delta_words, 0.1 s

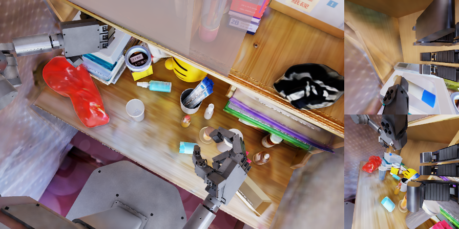R 94 808 128, -61 29 74, -78 -35 -51, 43, tips -61 -65 138, -69 -115 136, -45 -132 134, -6 -90 64. L -268 842 515, -40 57 72, 85 -6 52, 41, tips -57 84 127, -62 130 122, -40 156 128, -11 105 33. Camera 1093, 0 97 26, 100 0 0

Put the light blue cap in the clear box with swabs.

R right 3 tipaway 0 open 3t500500500i500500500m500501500r500500500 L left 6 up 26 tipaway 4 cw 4 tipleft 4 open 3t500501499i500500500m500500500r500500500
